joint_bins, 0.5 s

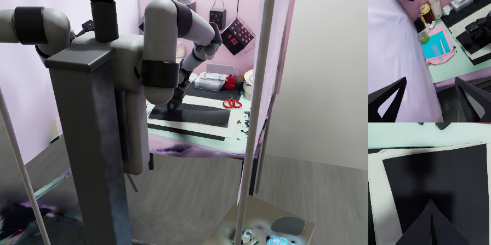R joints -68 11 -99 -59 46 17 -32, 469 9 17, 3 36 -93, 100 -4 1, 0. L joints -127 108 -125 -141 64 35 11, 276 266 315, 78 2 -63, -30 -87 -40, 89. Camera -730 -434 720, 82 26 -52, 30 -95 0

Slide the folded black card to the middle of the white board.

120 133 129 120 131 129 126 0 128 128 128 128 128 128 128 252
